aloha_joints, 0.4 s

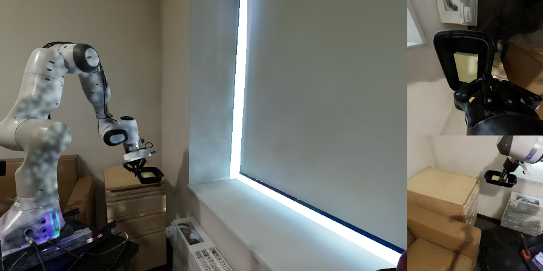R joints 13 16 0 -142 42 175 -86, 530 72 131, 29 12 -95, -80 58 -17, 11. Camera -364 -818 519, 88 45 -13, 46 -89 2
[0.223, 0.286, -0.007, -2.474, 0.729, 3.048, -1.496, 0.13]

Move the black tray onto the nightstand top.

[0.624, 0.507, -0.245, -2.186, 0.541, 2.989, -1.084, 0.01]
